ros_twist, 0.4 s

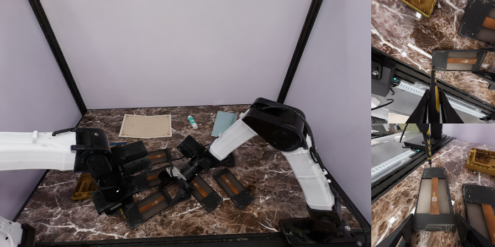R 171 41 13, -41 77 -50, 88 47 0, 73. L 88 159 106, -2 0 -100, 48 -88 -1, 15. Camera -183 1 622, 77 -7 -63, -10 -99 -1

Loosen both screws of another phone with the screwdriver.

right_twist: {linear: {x: 0.002, y: 0.001, z: 0.004}, angular: {x: 0.03, y: -0.02, z: 0.02}}
right_gripper: {position: 0.087}
left_twist: {linear: {x: 0.002, y: -0.004, z: 0.057}, angular: {x: -0.02, y: -0.02, z: -0.51}}
left_gripper: {position: 0.000}
